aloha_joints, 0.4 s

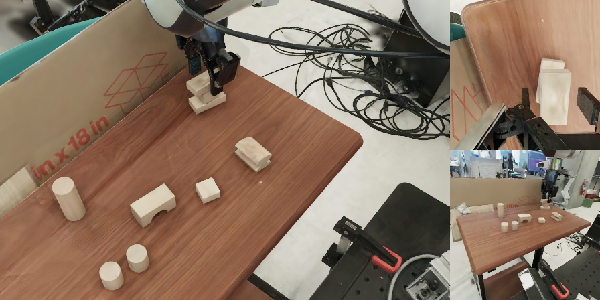R joints -14 42 1 -91 -1 134 -92, 681 -152 57, 0 0 -100, -99 17 0, 57. Camera 199 333 749, 41 -45 -79, -74 -67 0
[-0.238, 0.725, 0.019, -1.596, -0.019, 2.336, -1.614, 0.64]

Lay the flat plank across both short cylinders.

[-0.239, 0.719, 0.019, -1.605, -0.019, 2.340, -1.614, 0.00]
